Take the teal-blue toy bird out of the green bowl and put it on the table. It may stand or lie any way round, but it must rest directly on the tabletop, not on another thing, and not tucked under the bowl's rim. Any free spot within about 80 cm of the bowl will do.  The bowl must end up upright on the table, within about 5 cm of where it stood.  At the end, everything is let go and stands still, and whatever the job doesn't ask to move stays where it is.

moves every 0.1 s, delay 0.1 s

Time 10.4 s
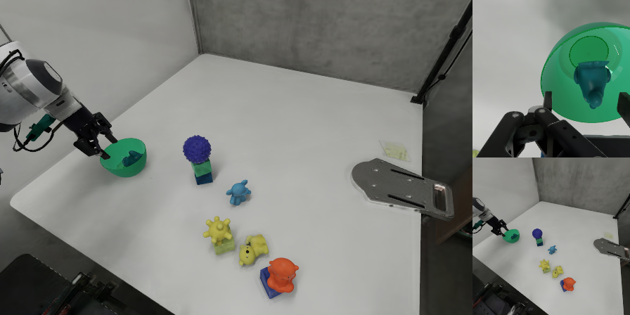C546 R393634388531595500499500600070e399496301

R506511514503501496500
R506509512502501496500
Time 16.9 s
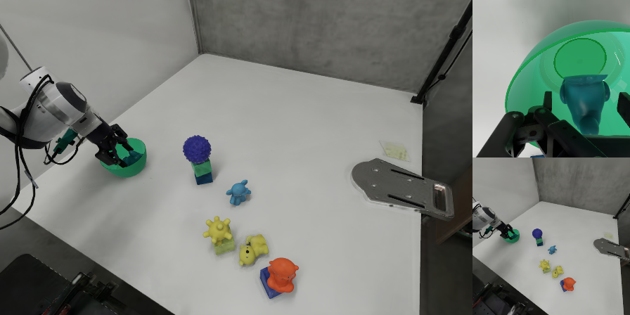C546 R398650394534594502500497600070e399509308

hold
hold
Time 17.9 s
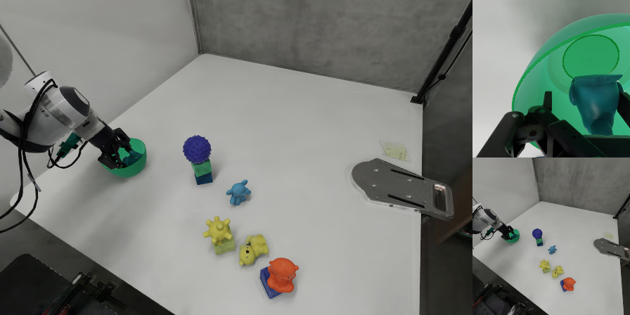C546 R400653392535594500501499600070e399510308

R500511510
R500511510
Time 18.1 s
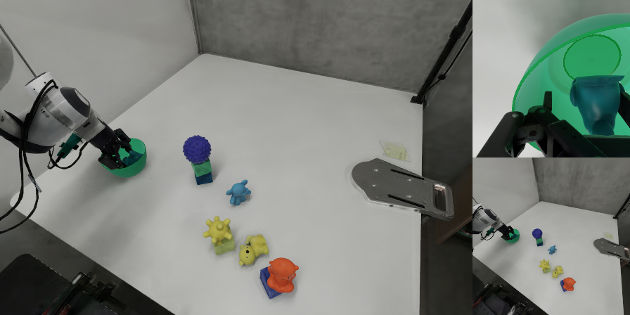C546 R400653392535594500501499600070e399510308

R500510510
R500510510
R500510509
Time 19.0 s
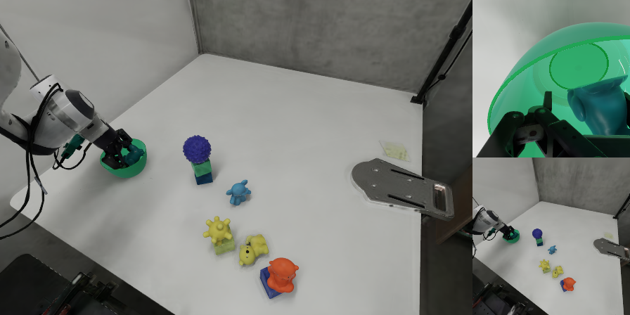C546 R400656395534594503500497600070e399514310

R501499497
R501499497
R501499497
R500499497
R500499497
R500499497
R500499497
R500499497
R500499498
R500499498
R500498498
R499498498
R499498499499500500460
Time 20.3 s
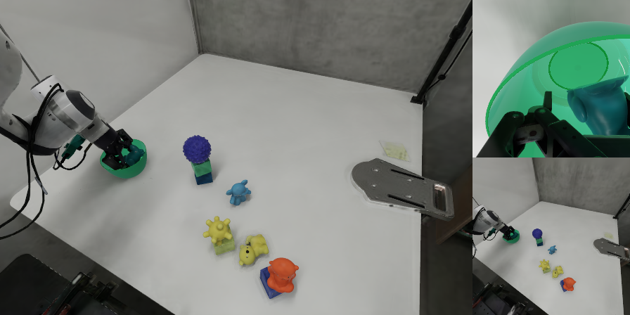C546 R400656395534594502501497600070e399514310

R499498499499500500460
R499497500499500500460
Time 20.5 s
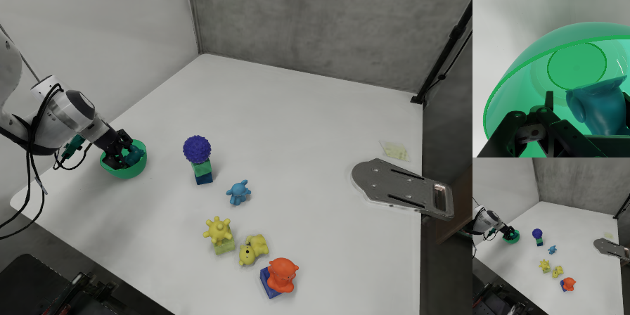C546 R400656395534594503501497600062e399514310

R499499500499500500460
R499500501499500500460
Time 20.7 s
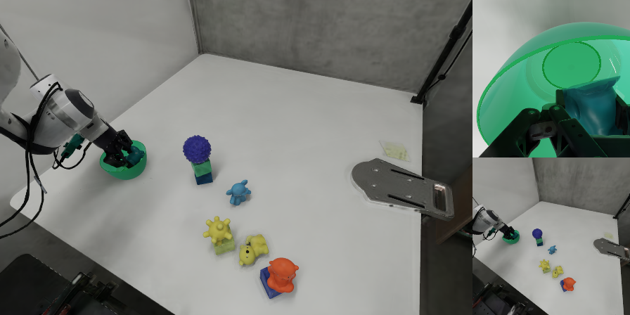C546 R400656395534594502501497600048e399513310

R500500502500500500460
R500500502500500500460
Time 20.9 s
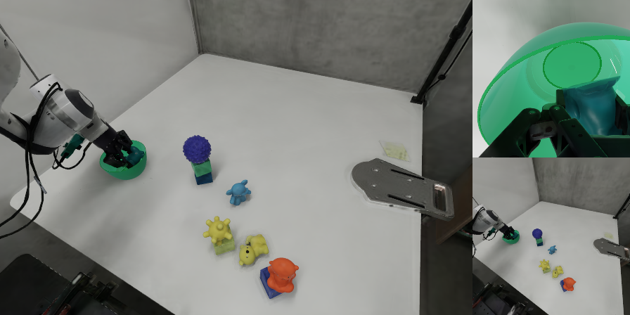C546 R400656394534594502501497600048e399513309

hold
hold
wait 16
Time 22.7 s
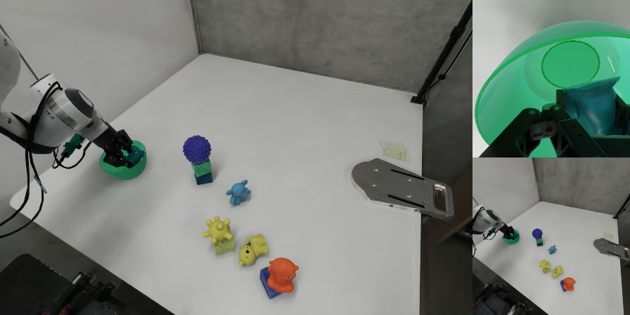C546 R400655395534594502501497600048e399513310

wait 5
R496491498
R493481497
R486463494
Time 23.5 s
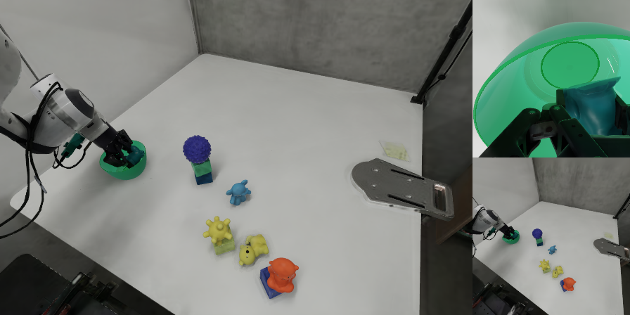C546 R400655395534594502501497600048e399513310

R481445491
R480432482
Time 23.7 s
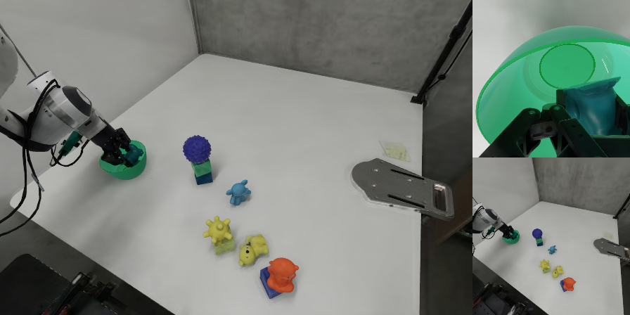C546 R398652396534594503501497600048e399512309

R482426472
R494434454499500497490
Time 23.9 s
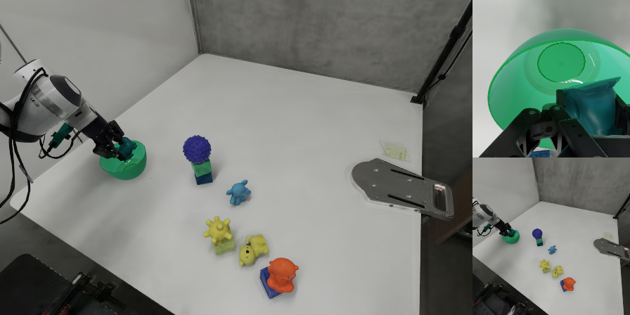C546 R395644396534594503501497600048e398506306

R506443440498500495490
R520461428498500492490
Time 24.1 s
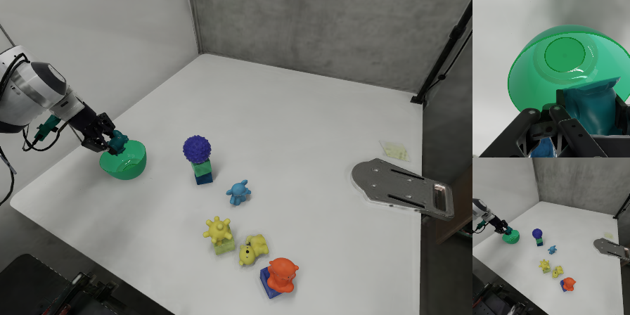C546 R393635393535594503500497600048e397499302

R529474422499501489490
R536483421501501486490
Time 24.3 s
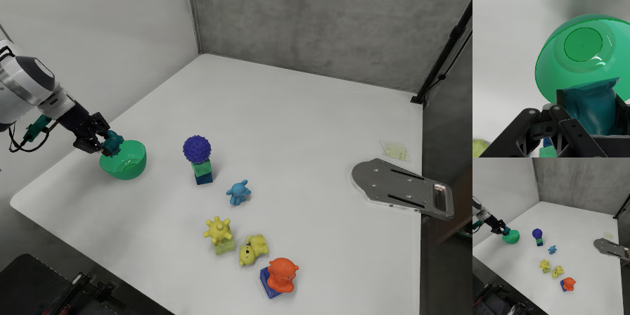C546 R395630385537593501500500600048e397492298

R537487421502500485490
R536491424503500486490
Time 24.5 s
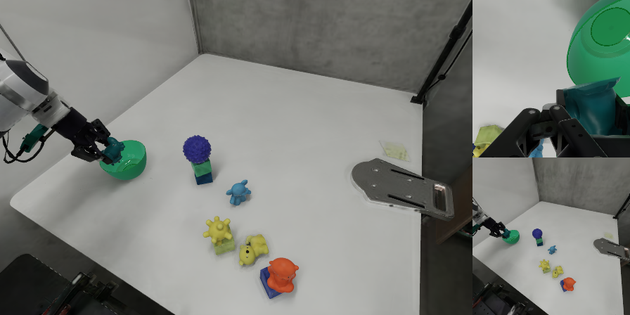C546 R400629375544590499500501600048e397488294

R534495426503499487490
R529510436503499488490
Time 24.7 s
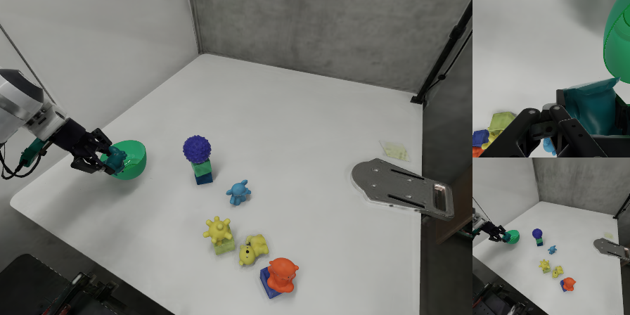C546 R406629365551586499500502600048e396484291

R524525445503499488490
R514541462504499490490
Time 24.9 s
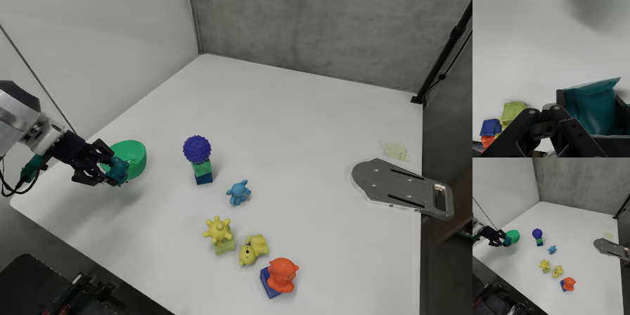C546 R411631356557582498500502600048e394483289

R507553477504499492490
R502554489504499495490e469537524
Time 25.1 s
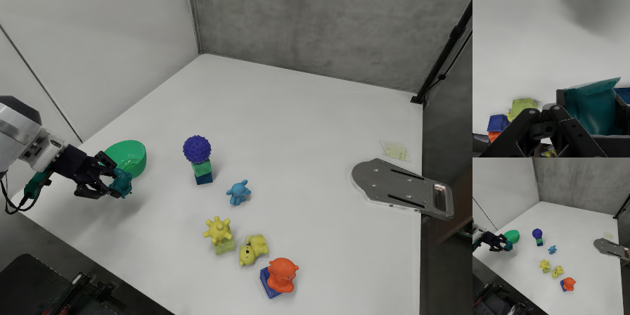C546 R414636350562579498500502600048e392485290

R500551497504499498490e469538522
R500540504504499499490
